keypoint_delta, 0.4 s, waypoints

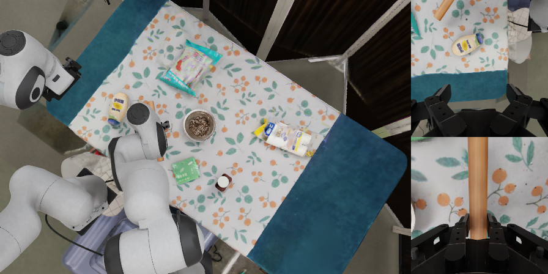R -198 1299 218, 0 100 2, -98 1 -20, 25. L -444 1049 322, 0 100 0, -64 0 -77, 85. Camera 1367, 0 99 15, 100 0 0

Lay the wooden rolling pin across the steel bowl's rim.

R558458504475501492523501501 L500500500
